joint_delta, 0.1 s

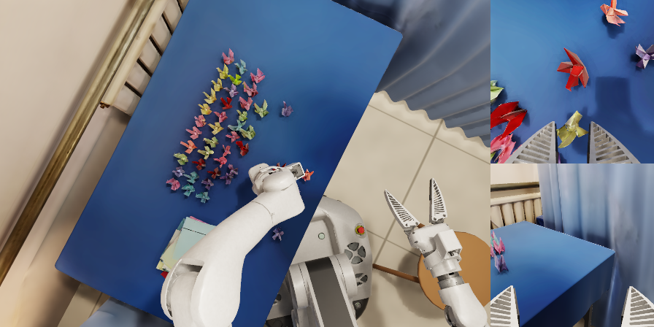R joints -129 3 8 -164 4 -18 7, 336 -249 210, 93 2 -38, 3 -100 0, 119. L joints -73 21 142 -110 -94 48 -8, 447 143 101, 8 6 -99, -98 -19 -9, 35. Camera 444 184 1269, 5 0 -100, -21 -98 -1

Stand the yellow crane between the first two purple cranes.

L486541503384601456483499
